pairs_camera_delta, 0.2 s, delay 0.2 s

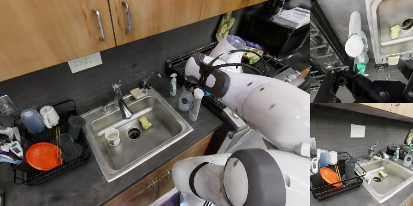R 200 -77 864, -18 37 91, -94 21 -27, 89. Camera 972, 0 -69 -72

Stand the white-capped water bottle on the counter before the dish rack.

position x=+36 y=-11 z=+8 rotation rx=-6.6 ry=+7.5 rz=+1.1
